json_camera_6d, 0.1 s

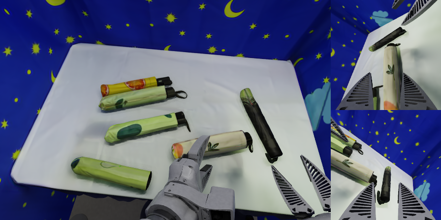R 319 145 449, -8 -67 74, 84 -45 -31, 63. L 112 118 478, 47 -26 84, 14 96 23, 80. Camera 578, 2 -46 -89
{"right": {"position": [0.319, 0.145, 0.449], "rotation": [-0.543, -0.594, -0.593, 0.836, -0.450, -0.314], "gripper": 0.063}, "left": {"position": [0.112, 0.118, 0.478], "rotation": [0.874, -0.009, -0.487, 0.136, 0.965, 0.226], "gripper": 0.080}}

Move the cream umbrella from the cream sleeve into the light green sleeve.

{"right": {"position": [0.319, 0.146, 0.449], "rotation": [-0.543, -0.594, -0.594, 0.836, -0.450, -0.314], "gripper": 0.064}, "left": {"position": [0.121, 0.114, 0.497], "rotation": [0.866, -0.066, -0.495, 0.154, 0.978, 0.139], "gripper": 0.081}}
